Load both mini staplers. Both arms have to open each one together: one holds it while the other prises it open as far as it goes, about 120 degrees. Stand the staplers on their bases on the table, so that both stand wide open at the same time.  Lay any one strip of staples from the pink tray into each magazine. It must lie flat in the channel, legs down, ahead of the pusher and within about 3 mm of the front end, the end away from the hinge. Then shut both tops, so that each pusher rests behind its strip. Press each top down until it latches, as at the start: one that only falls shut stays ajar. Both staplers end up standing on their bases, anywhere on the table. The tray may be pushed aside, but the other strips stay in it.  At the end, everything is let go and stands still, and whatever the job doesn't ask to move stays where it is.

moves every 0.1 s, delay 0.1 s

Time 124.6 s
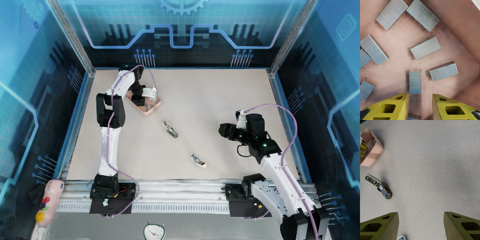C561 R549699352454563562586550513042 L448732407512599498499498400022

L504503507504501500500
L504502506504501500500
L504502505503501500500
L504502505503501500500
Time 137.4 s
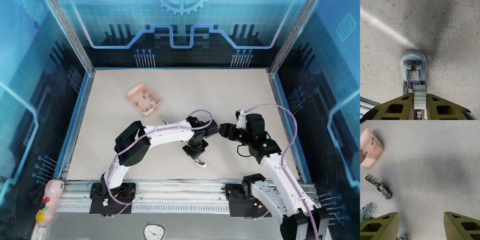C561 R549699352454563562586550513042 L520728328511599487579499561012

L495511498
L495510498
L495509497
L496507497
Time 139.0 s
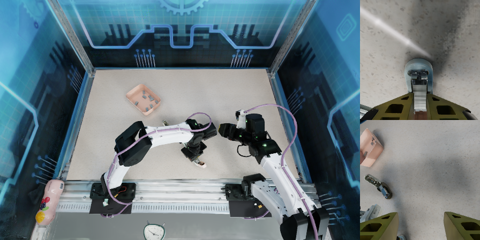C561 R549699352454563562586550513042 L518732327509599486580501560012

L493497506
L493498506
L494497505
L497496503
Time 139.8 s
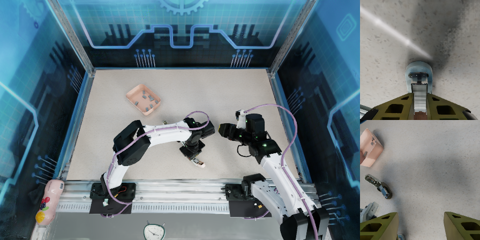C561 R549699352454563562586550513042 L517732328509599486579501561012

hold
L500499500500500500514
L500499500500500500506
hold
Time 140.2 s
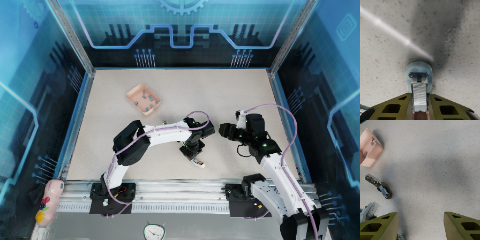C561 R549699352454563562586550513042 L517732328510599486579501562018

hold
hold
hold
hold
L500500500500500500515
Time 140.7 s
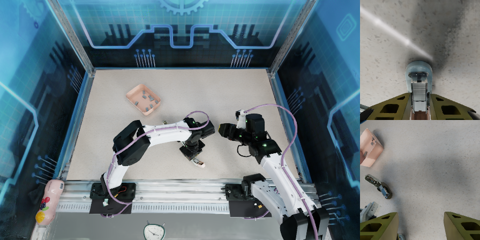C561 R549699352454563562586550513042 L517732328510599486579501562018

L500500500500500500515
L500500500500500500508
hold
hold
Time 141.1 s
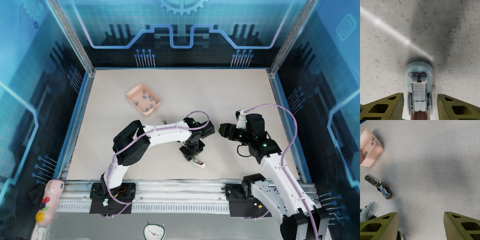C561 R549699352454563562586550513042 L517731328510599486579501562032

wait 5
L500492500
L500485500
L499473501
L498464502
R494500495501498499500 L490461510502503499500
R489500490502496498500 L480463517503505498500
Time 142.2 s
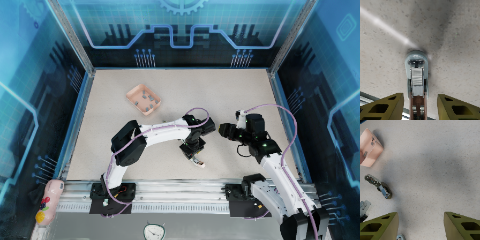C561 R549699352454563562586550513042 L517725329511598487579499561032

R486500486502496498500 L474468519504506498500
R481503478502493496500 L470474522506508497500
R479510472501493495500 L467480521508511497500
R478517468500492493500 L462487521509512498500
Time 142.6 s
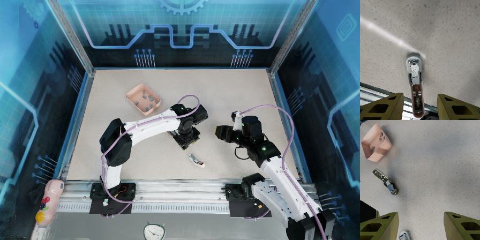C561 R543697348450561562586547523042 L510713336518598492581490558032

R488517476499496494500 L472494516507510500500
R492520476499497492500 L474495517508510500500
R492522473500496491500 L473496518510511499500
R486526464501492490500 L465494521512512498500
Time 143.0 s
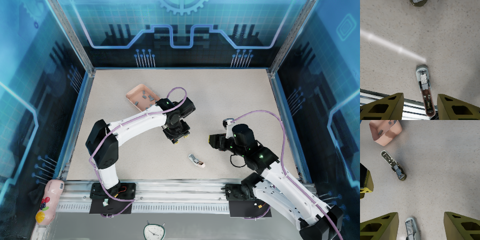C561 R536700340447562558585541533042 L500709341520598496585484550032

R493522473500495491500 L474493520511510498500
R499524477501497490500 L476492521514511498500
R501525478502497489500 L475495520515512498500
R498530471503494487500 L466496521516512499500
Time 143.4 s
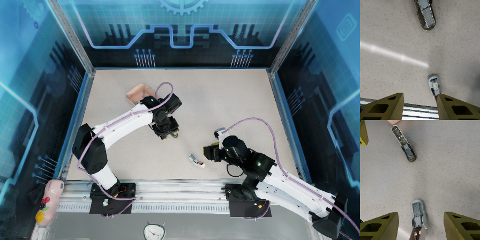C561 R530705330445565553583534544042 L489706345522598503588479542032

R502524479502497489500 L476495520514509499500
R506522484504498489500 L477495520515511500500
R508523485506498488500 L474497519516512501500
R507527480507495487500 L466498519517512502500
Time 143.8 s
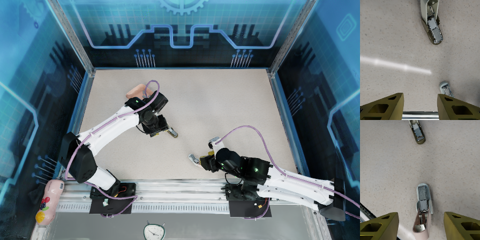C561 R527710321445567550580526554042 L478704348524596512591474532032

R508527481507495486500 L462495518519512503500
R511524488508497487500 L466495517520513503500
R512521492508499488500 L470497516519512504500
R513517497506500490500 L481499516515510504500
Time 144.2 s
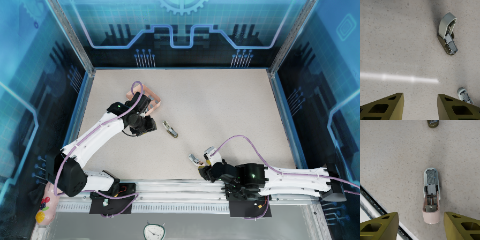C561 R526715314446569548575515564042 L465702350523594523594472520032

R513515500505502491500 L485499515513509504500
R513513502504502492500 L488500515512507504500
R512514500504501492500 L486500513512506504500
R512514500503501492500 L489499513511505503500
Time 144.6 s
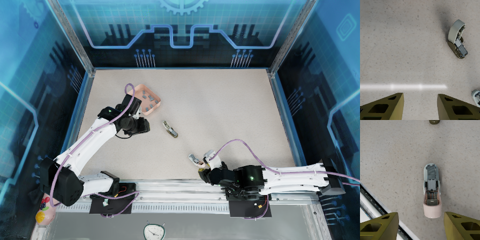C561 R526717312447569550575510566042 L458703350522593529596474511032

R512513500503501492500 L491498514510504503500
R512513501503501493500 L494499514509503502500
R511512502503501493500 L495499514509503502500
R511511502502502494500 L494499513509503502500
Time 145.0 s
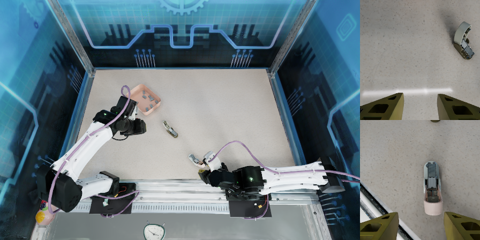C561 R526718312448569550574508567042 L454702350521592533597476506032

R510510502502502494500 L494498513509503502500
R510509502502502494500 L495499513508502502500
R509509502502501495500 L498499513507501502500
R507506502501501496500 L501499514506501501500
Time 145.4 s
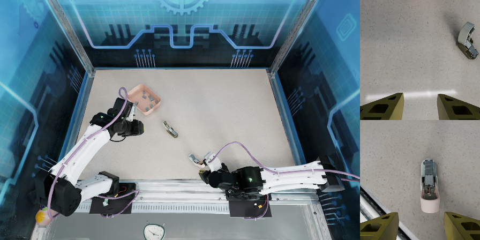C561 R528719312450570551575505566042 L452703350521591536597477503032

R504503501 L502498514506500500500
L502498514505500500500
L502499513505500500500
L502499512505500500500
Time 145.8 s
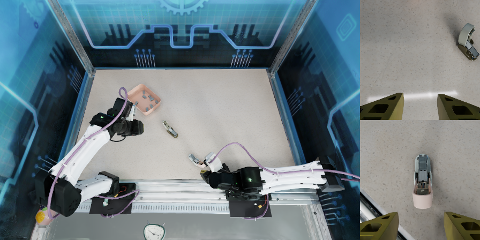C561 R529721312453571552576502565042 L452702351520591537597477501032

L501500509503500500500
L501501505
L501501503
L500502501
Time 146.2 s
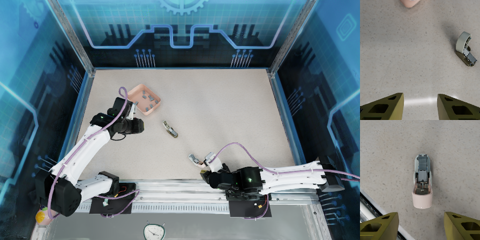C561 R529721312453571552576502565042 L452702353521589541597477501032

hold
hold
hold
R497500503501500499500
R496502507501500496500
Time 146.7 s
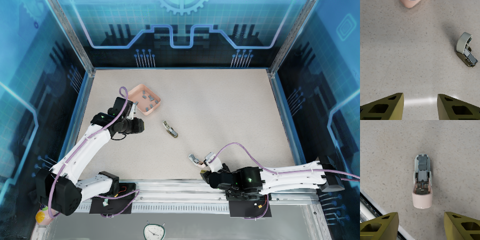C561 R529721312453571552576502565042 L452702353520589540597477501032

R493505509501500497500
R489503509
R485501507500498503500
R486502505500497503500
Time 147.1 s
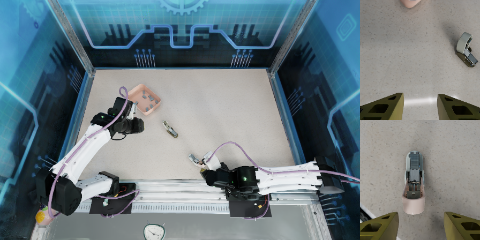C561 R530723315459573554577496564042 L452702354520589540597478501032

R488504503500497503500
R489505503499497503500
R490507503499497503500
R491507504499497502500
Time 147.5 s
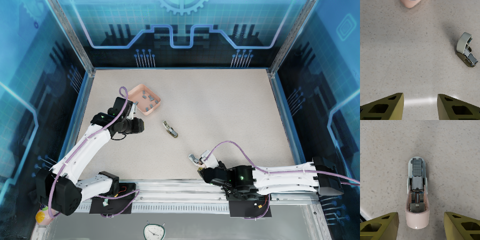C561 R527724317459573555577496564042 L452702354520589540597478501032

R492505501499497502500
R493502500499497503500
R494501499499497503500
R495501499499498502500
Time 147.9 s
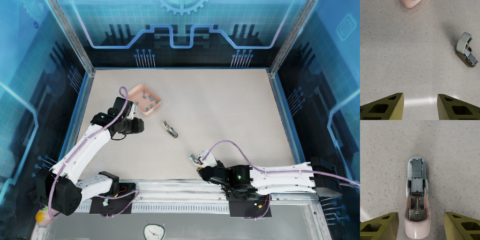C561 R527726317459573554577496564042 L452702354520589540597478501032

R496501499499498502500
R496501499
R497502499
R498501500
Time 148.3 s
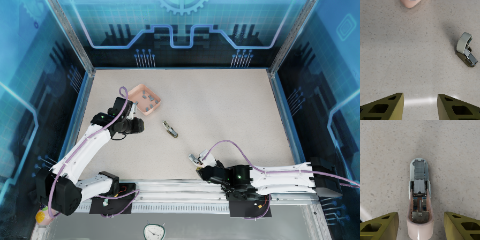C561 R526726317458573553576497565042 L452702354520589540597478501032

hold
hold
R500500500500500500495
R500500500500500500495
